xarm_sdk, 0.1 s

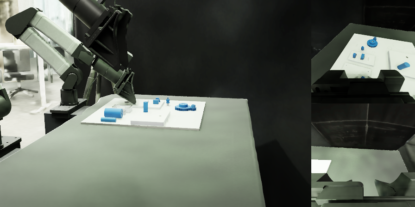R 337 -243 236, 75 2 -66, 3 -100 1, 73. L 231 309 30, 80 20 -57, 25 -97 0, 33. Camera 558 -1025 333, -17 96 -22, 98 18 0
right.set_servo_cartesian([336.6, -243.0, 236.5, 178.8, -48.9, 2.7])
right.set_gripper_position(841)
left.set_servo_cartesian([230.9, 309.2, 29.9, 179.6, -55.5, 14.8])
left.set_gripper_position(375)

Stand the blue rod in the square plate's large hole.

right.set_servo_cartesian([336.6, -242.9, 236.4, 178.9, -48.9, 2.7])
left.set_servo_cartesian([236.4, 310.4, 45.7, 179.6, -59.5, 14.8])
left.set_gripper_position(361)
